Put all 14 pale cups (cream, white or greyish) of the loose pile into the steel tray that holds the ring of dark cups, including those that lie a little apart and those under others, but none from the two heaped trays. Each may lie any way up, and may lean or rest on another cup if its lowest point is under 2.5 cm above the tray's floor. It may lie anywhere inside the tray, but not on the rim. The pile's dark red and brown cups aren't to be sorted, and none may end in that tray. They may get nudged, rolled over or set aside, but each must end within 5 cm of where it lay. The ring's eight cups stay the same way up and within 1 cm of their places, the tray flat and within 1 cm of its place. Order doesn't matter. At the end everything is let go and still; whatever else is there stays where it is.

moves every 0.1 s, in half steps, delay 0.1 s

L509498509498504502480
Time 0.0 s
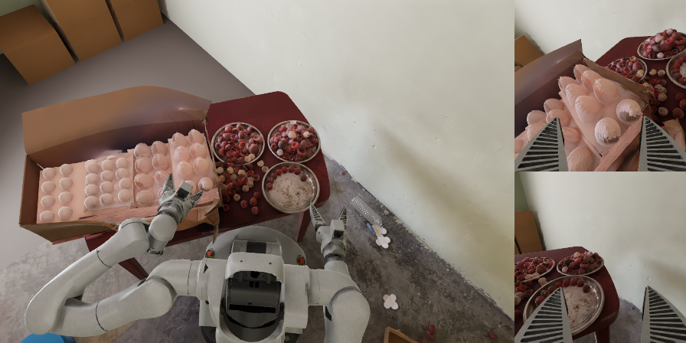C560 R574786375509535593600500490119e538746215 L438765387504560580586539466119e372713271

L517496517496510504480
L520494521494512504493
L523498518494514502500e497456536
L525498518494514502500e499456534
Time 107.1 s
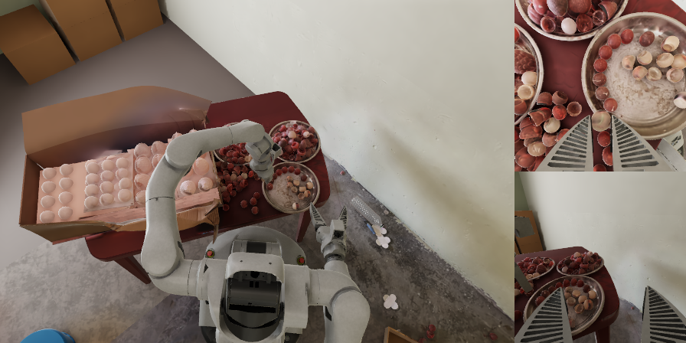C560 R574786375509535593600500490119e538746215 L514815419509599513572502431028e449689371

L506494498
L506494500
L504496502
hold
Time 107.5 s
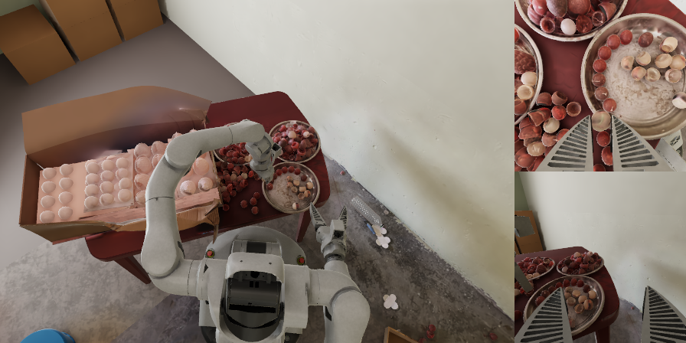C560 R574786375509535593600500490119e538746215 L514815419510599513572502431028e450689371

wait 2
L516506495e518506499
L553524484e552518498
L592546471500500502500e592538491
L621558453e617552481
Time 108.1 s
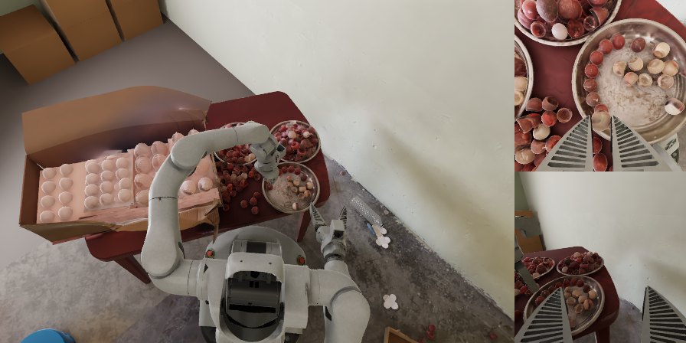C560 R574786375509535593600500490119e538746215 L522817417511599512572501431028e456690370

L628558438e620554469
L612550437e602546464
L571534455e566532471
L527518480e527514488
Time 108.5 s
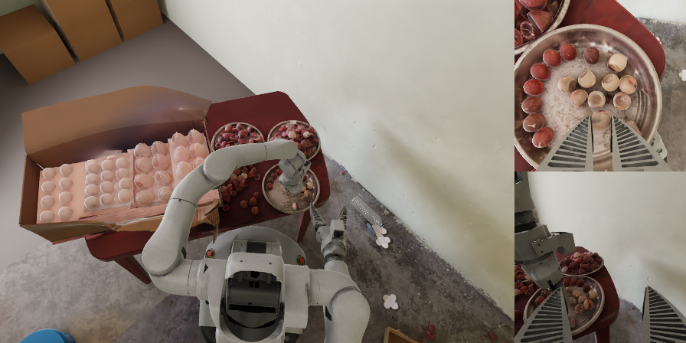C560 R574786375509535593600500490119e538746215 L546826406511599512572500431028e475699366

L500508498
L492504505
L492504505
L492504505
L492504507
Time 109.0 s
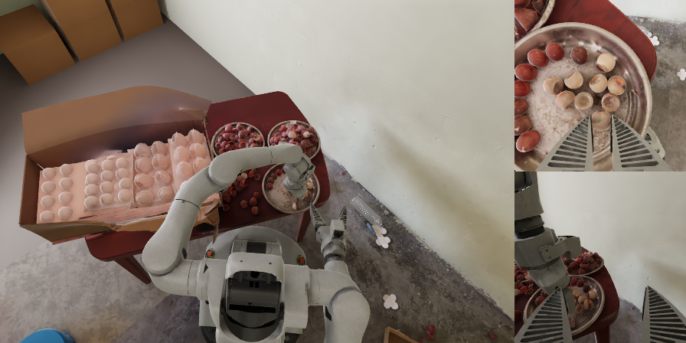C560 R574786375509535593600500490119e538746215 L549827404510599512572501431028e478700364

L494502504
L496502502
hold
hold
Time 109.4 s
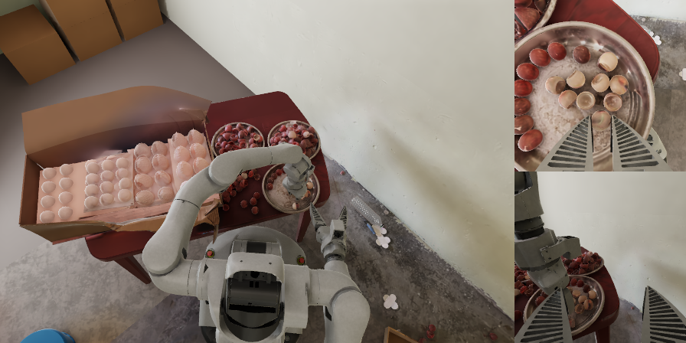C560 R574786375509535593600500490119e538746215 L548827404510599512572502431028e479701364

hold
L498508502
L498514502
L500512500
L502508498
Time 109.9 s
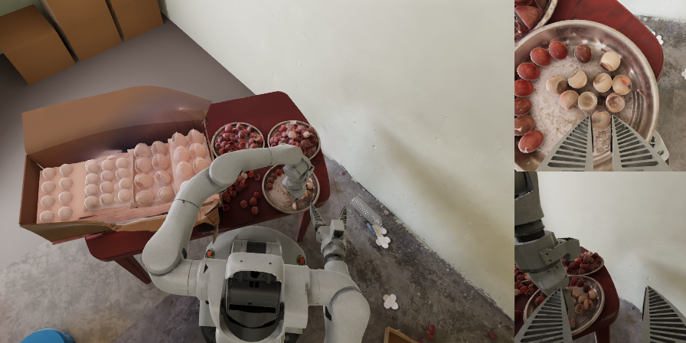C560 R574786375509535593600500490119e538746215 L548829405509599513572503431028e479702364

L504504496498502498514
L504502496498502496508e490506505
L501490492e485500507
L499480490
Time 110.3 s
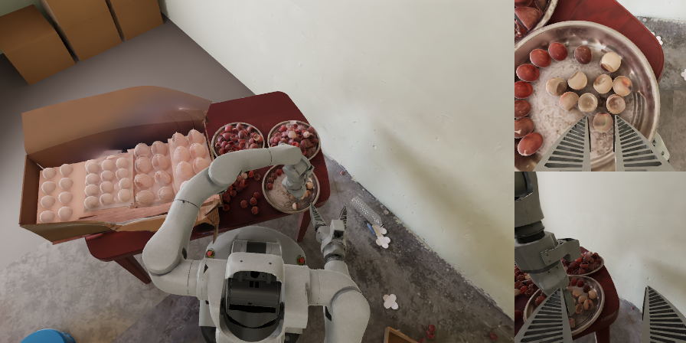C560 R574786375509535593600500490119e538746215 L548829405510599513572502430037e478702365

L494466500500496498500
L488456505502492498500
L462444523506482494500
L437434539507472487500
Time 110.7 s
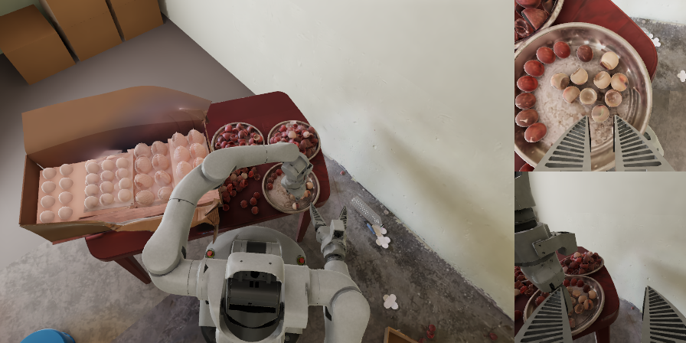C560 R574786375509535593600500490119e538746215 L545821404511598513576500435036e468696368

L420430550507468485495e381430519
L418430550507468485495e392426504
L461448537505480490500
L491478515502494494500
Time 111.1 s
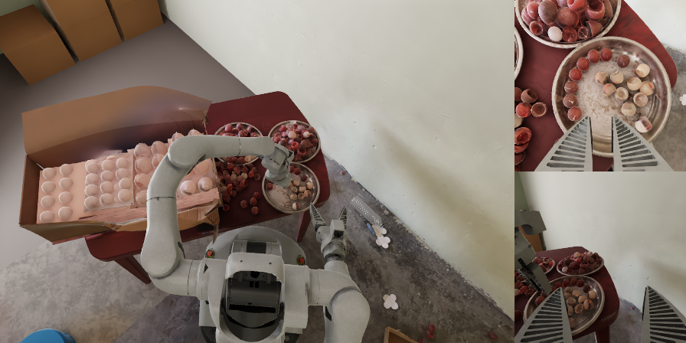C560 R574786375509535593600500490119e538746215 L531810412516597520587496451031e450687371

L500496500
L502496500
L506496502
L506496502
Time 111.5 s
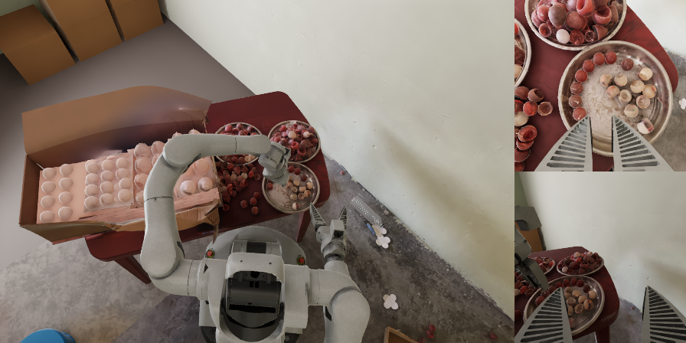C560 R574786375509535593600500490119e538746215 L530810412516597520587496451031e448686371

L504496502
L504498502
hold
hold
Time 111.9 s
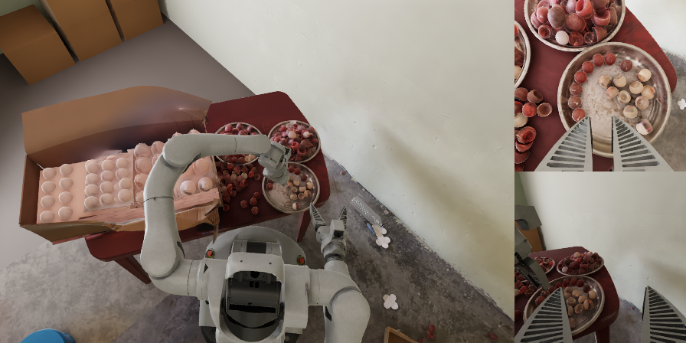C560 R574786375509535593600500490119e538746215 L531810412517596520587495451031e448686371

hold
L489506513500500502500e502504500
L453526542499500508500e504512502
L403552568495500516500e506524506
L359564575494500521500e506532506
L336562565490498525500e504532506
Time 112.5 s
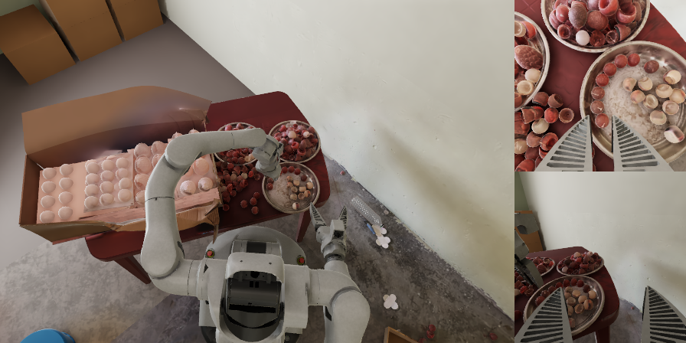C560 R574786375509535593600500490119e538746215 L513818425508598519587503450031e449689371

L343548544488496523500e504530506
L393532516491496515500e502520504
L454516501494498506500e500508502
L490504499
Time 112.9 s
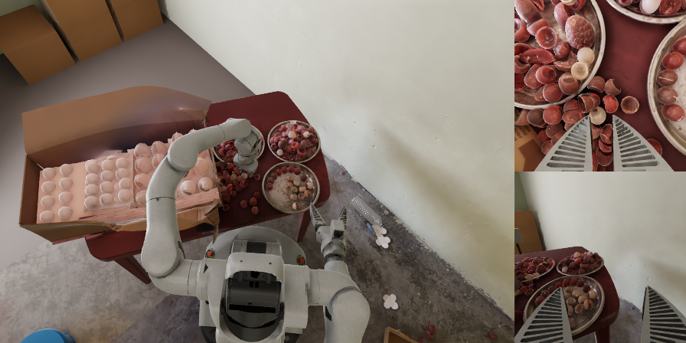C560 R574786375509535593600500490119e538746215 L492824432497599514587510452031e450693372

L500504494
L500504494
L500502494
L500502496
hold
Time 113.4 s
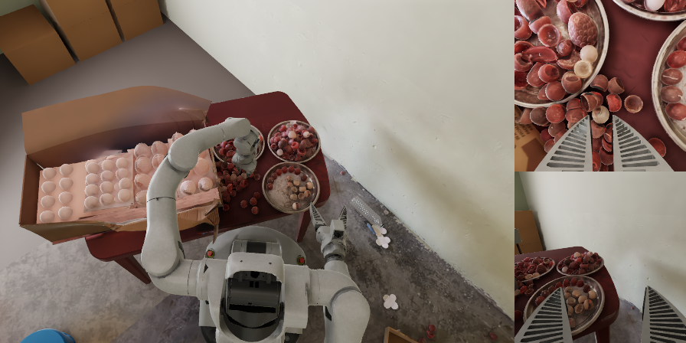C560 R574786375509535593600500490119e538746215 L491824432496599513587510452031e450694372

hold
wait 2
L500508500
L500516500
L500520502
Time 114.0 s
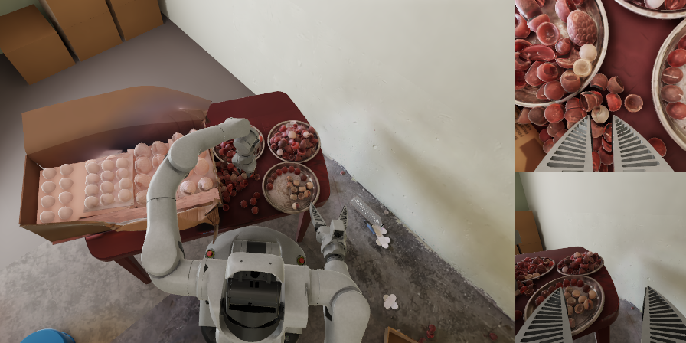C560 R574786375509535593600500490119e538746215 L491825431496599513587509452031e450694372

L500522504
L498520504
L498518504
L496516504
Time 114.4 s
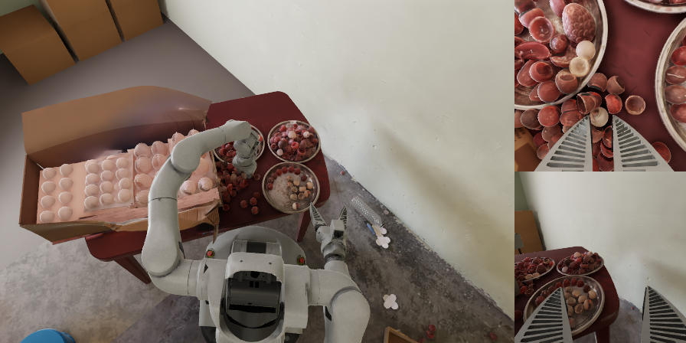C560 R574786375509535593600500490119e538746215 L491829432497599513587509452031e451697372

L498516502
L498512502
L498510502
L496506502502500502495
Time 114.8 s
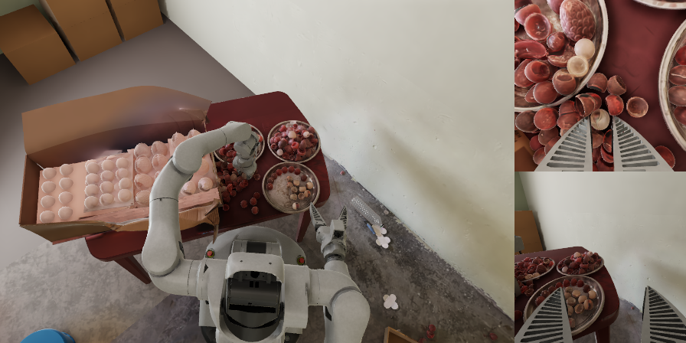C560 R574786375509535593600500490119e538746215 L491831432497599513587509452031e452698373

L496504502502500502495
L494500504502498502494
L492500505502498502495
L492498505500498502495
